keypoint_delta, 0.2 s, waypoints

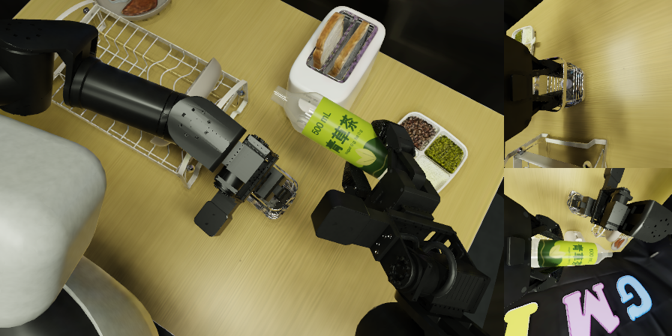R 164 615 257, -11 54 84, 41 -74 53, 61. L 45 896 272, 22 97 14, -74 8 67, 31. Camera 945, 0 94 33, 100 0 0

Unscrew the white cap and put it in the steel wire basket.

R500500500516470521483530479 L497489498513498489488501512
